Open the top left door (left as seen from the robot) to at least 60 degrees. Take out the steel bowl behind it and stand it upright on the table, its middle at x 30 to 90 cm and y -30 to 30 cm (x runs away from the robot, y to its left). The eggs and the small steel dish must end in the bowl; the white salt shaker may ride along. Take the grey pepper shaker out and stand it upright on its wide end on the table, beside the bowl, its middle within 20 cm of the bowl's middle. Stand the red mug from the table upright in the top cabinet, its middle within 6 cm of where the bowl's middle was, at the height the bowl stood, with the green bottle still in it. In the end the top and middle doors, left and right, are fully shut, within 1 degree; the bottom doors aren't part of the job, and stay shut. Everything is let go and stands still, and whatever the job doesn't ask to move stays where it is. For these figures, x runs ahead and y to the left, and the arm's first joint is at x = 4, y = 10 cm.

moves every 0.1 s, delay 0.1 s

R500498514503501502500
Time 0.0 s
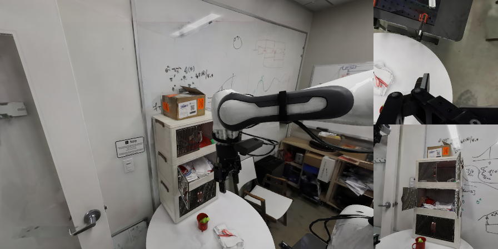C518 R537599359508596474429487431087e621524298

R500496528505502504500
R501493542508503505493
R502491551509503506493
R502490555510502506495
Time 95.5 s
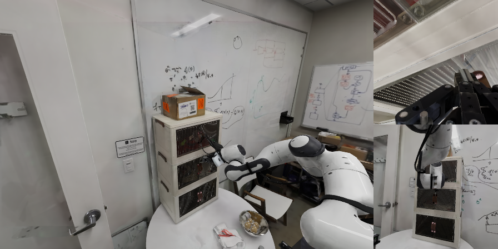C518 R522655498431553550572554543000e633585392

R497501500
R497501500
R497500499
R497501499
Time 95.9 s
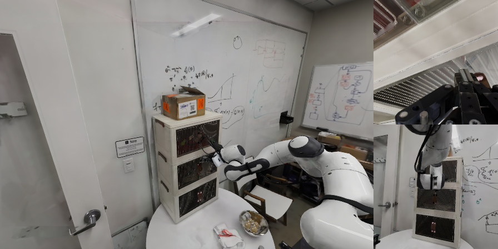C518 R521655498431552550572554544000e633587392

hold
R501502500
R502501500
hold
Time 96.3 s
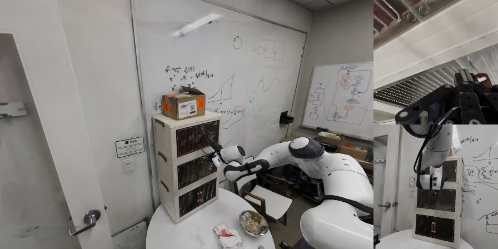C518 R521655498430551549571554545000e633588392

hold
hold
hold
hold
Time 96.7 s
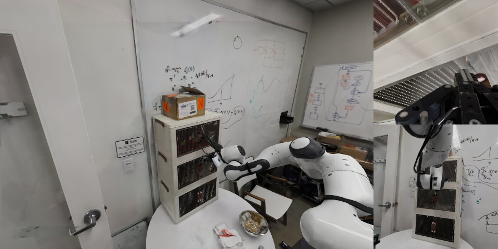C518 R521655498430552549571554545000e634588392

hold
R508496487500500499514
R516493474
R521490468499500498500
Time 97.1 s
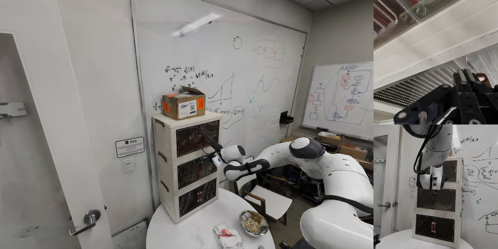C518 R521655498430551549571554545008e634587392

R529487461497501495517
R534483457495501493516
R536481452494501491513
R530485459494501492500
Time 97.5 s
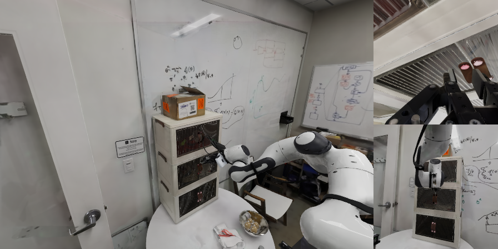C518 R528651489431554548572553545031e638577387

R530488457493502490533
R529489456492502490533e518454466
R527489456492502490529
R526489460493502491519
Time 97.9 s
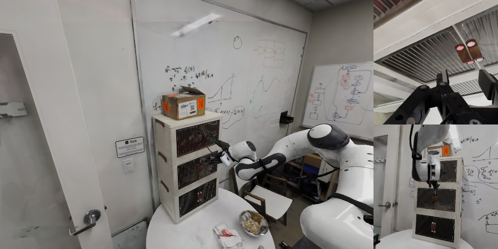C518 R534648479435562544576549543053e644567380

R524490465494502492534
R521492470495502492525
R517494475496502493523
R514494479497501494513
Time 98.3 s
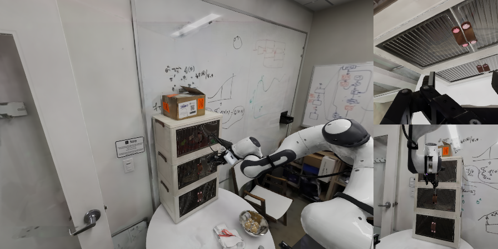C518 R539645472439568542579547540078e649561374

R512495483497501495500
R512495486498501496500
R512494488499501496500
R511494489499501496500
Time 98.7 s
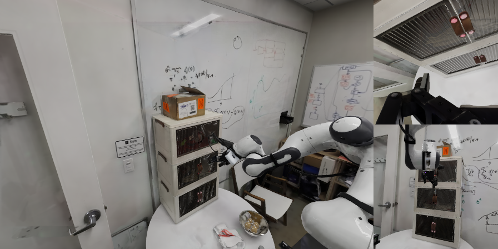C518 R541645468442571539581545538088e651558370

R511494490500501496500
R509495492500501497500
R508496495
R506496497
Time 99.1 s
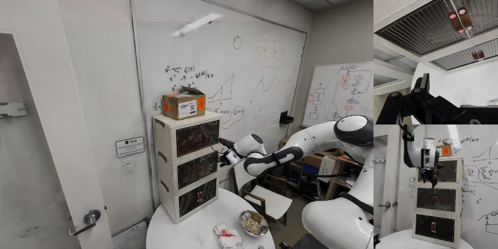C518 R543644465443573538582545537088e652557368

R505496498
R505496499
R505496499
R505496499
R504497499
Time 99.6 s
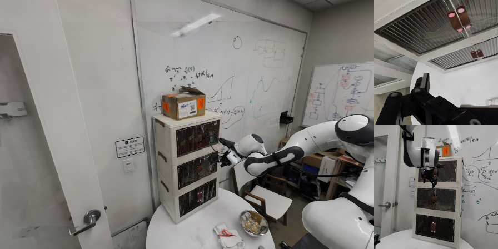C518 R544644465444573538582544537088e652556367

R502498499
hold
hold
R498499501
